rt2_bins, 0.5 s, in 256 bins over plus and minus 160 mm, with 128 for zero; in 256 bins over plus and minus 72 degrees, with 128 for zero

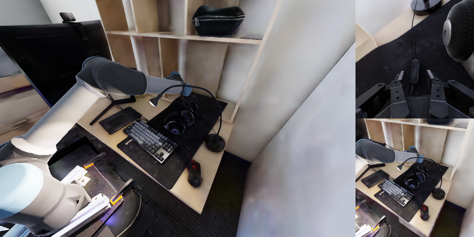R 806 -113 55, -13 -73 -67, -83 45 -33, 36. Camera 170 -418 554, 61 44 -65, 58 -81 0

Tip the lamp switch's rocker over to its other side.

0 127 123 124 128 128 128 147
